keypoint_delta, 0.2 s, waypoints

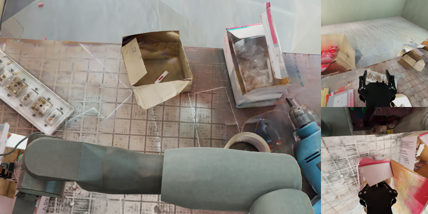R -273 914 156, -40 91 9, -89 -41 18, 4. L -326 736 351, 30 56 77, 94 -2 -35, 70. Camera 949, 0 95 31, 100 0 0

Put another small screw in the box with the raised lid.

R498500500498498500506502498
